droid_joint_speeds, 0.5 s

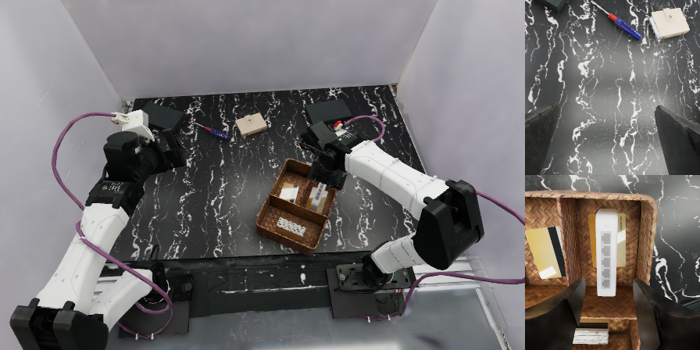R joints 31 82 63 -57 21 54, 256 -193 132, 39 -20 -90, -44 -90 1, 46. L joints -9 54 47 -18 0 -16, 317 252 231, 89 -13 -44, -1 -97 26, 91. Camera -153 11 868, 51 -2 -86, -6 -100 -1

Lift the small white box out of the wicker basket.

[0.00, 0.09, -0.22, 0.29, 0.01, 0.05, 0.50, 0.00, 0.00, 0.00, 0.00, 0.00, 0.00, 0.00]
